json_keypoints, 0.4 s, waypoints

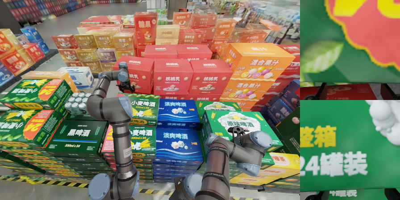R 217 -523 1062, 29 -3 -96, -13 -99 0, 87. L 759 203 1074, -8 1 -100, 12 99 0, 87. Camera -120 -32 1865, 71 2 -71, -1 -100 -3
{"right": {"points": [182.1, -518.7, 1176.6, 223.2, -469.7, 1061.8, 209.8, -576.1, 1061.6]}, "left": {"points": [768.5, 201.8, 1193.1, 765.2, 255.6, 1073.3, 751.9, 149.4, 1073.8]}}

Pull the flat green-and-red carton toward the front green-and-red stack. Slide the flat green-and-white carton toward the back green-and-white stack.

{"right": {"points": [194.1, -516.3, 1192.6, 236.9, -468.0, 1078.0, 221.8, -574.3, 1077.9]}, "left": {"points": [768.6, 201.8, 1193.2, 765.2, 255.6, 1073.4, 751.9, 149.4, 1073.9]}}
